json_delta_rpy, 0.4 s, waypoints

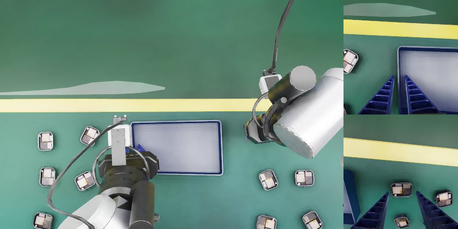R 333 -205 30, 0 0 -100, 14 -99 0, 56. L 299 104 19, 49 4 -87, 8 -100 0, 24. Camera 300 5 709, 11 1 -99, 0 -100 -1

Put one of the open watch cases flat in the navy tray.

{"right": {"position": {"x": -1.7, "y": 1.1, "z": -9.8}, "rotation": {"roll": 0.0, "pitch": 0.1, "yaw": 0.2}}, "left": {"position": {"x": 0.0, "y": -0.7, "z": 0.4}, "rotation": {"roll": -0.1, "pitch": 0.0, "yaw": 0.0}}}
